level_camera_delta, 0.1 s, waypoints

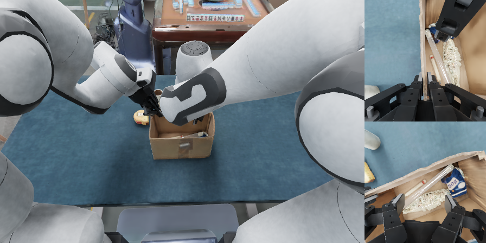R 23 616 511, -3 99 14, 92 9 -39, 63. L -80 634 553, 53 85 -1, -1 0 -100, 6. Camera 779, 1 78 62, 100 -2 0

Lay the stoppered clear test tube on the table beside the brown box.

R499566501500500501501 L500500500500500500494
